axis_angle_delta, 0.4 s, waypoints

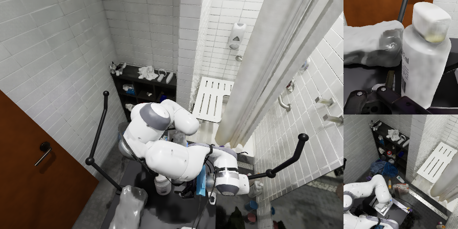R -266 -48 597, -7 92 -40, 100 7 0, 88. Camera -521 -84 1424, 64 15 -75, 22 -97 0

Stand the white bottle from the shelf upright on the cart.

position: 0.2 -2.2 1.5; rotation: 0.16 0.07 -0.98 2.4
